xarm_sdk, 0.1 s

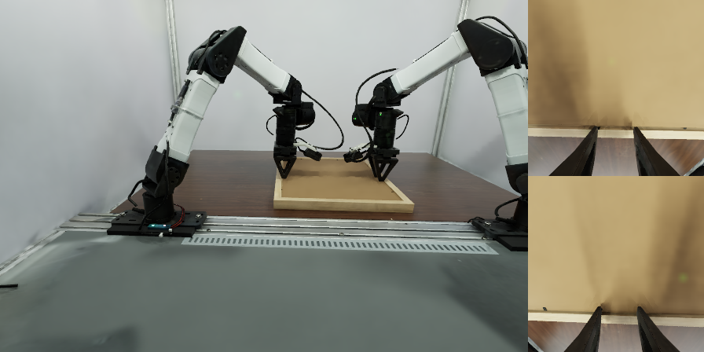R 276 -173 37, -4 0 -100, 100 -3 -4, 44. L 272 119 43, -2 2 -100, -100 -2 1, 47. Camera -560 130 303, 95 6 -31, 6 -100 0
right.set_servo_cartesian([276.0, -173.1, 37.4, -177.8, 0.2, 88.5])
right.set_gripper_position(396)
left.set_servo_cartesian([272.4, 119.0, 42.7, 179.1, 1.1, -89.1])
left.set_gripper_position(417)

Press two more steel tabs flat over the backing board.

right.set_servo_cartesian([279.2, -173.3, 55.5, -179.4, -0.1, 87.5])
right.set_gripper_position(391)
left.set_servo_cartesian([272.9, 119.3, 48.7, 179.6, 1.1, -88.3])
left.set_gripper_position(422)
